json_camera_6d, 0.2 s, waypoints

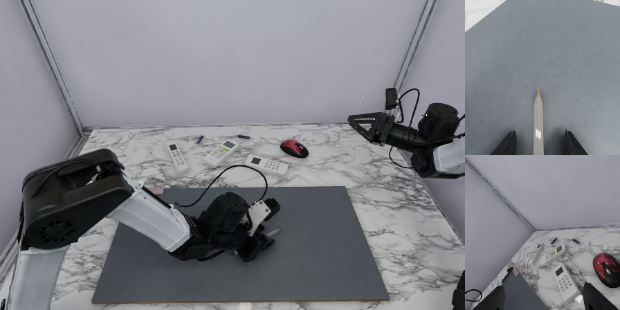R 322 -88 781, -82 -37 44, 44 9 89, 67. L 81 201 735, 72 17 68, 49 56 -67, 40. Camera 656, -1 -76 -65
{"right": {"position": [0.322, -0.088, 0.781], "rotation": [0.370, -0.924, -0.091, 0.444, 0.090, 0.891], "gripper": 0.067}, "left": {"position": [0.081, 0.201, 0.735], "rotation": [0.495, -0.809, -0.317, 0.492, 0.562, -0.666], "gripper": 0.040}}

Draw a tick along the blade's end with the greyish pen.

{"right": {"position": [0.322, -0.087, 0.781], "rotation": [0.370, -0.925, -0.089, 0.444, 0.092, 0.891], "gripper": 0.068}, "left": {"position": [0.081, 0.202, 0.739], "rotation": [0.486, -0.815, -0.316, 0.499, 0.555, -0.665], "gripper": 0.040}}
